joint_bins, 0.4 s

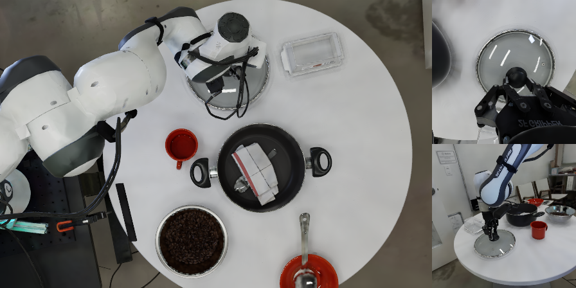R joints 15 57 4 -85 -6 142 6, 663 229 55, 0 0 -100, -30 95 0, 46. Camera 547 -76 1386, 2 7 -100, 98 -22 1

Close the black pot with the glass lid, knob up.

127 96 129 116 131 108 126 16
